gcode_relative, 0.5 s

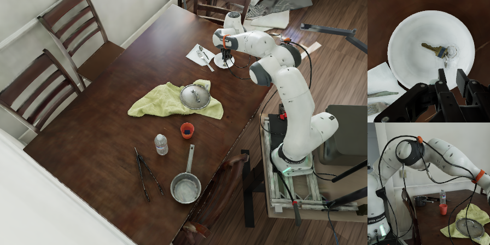R 316 -667 78, 0 1 -100, -41 91 1, 22. Camera 502 484 1363, 3 -46 -89, -100 -7 0

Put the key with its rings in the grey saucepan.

G91 G1 X-1.4 Y1.6 Z-36.7 A-0.1 B0.3 C3.6 S22.3
